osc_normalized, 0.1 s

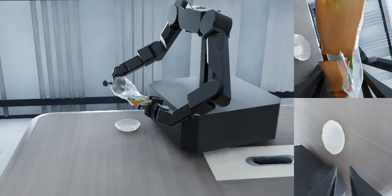R 342 -350 150, 8 66 -75, 12 -75 -65, 22. L 312 82 262, 12 -99 6, -27 3 96, 58. Camera 896 1689 906, -32 -88 -34, -94 34 0

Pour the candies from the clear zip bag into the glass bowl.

[0.002, 0.003, -0.002, 0.001, -0.004, -0.001, 0.56, -0.002, 0.000, -0.037, 0.009, 0.086, -0.056, 0.66]
